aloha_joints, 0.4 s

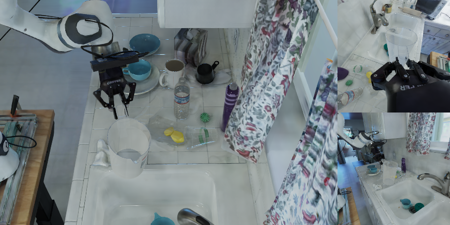R joints 9 -13 12 -141 -46 118 -63, 460 13 274, 21 -63 -75, -94 -34 2, 30. Camera 601 -781 1174, 1 66 -75, 100 -2 -1
[0.151, -0.218, 0.203, -2.459, -0.799, 2.057, -1.100, 0.34]

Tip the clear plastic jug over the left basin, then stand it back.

[0.120, -0.296, -0.023, -2.349, -0.429, 2.097, -1.545, 0.00]
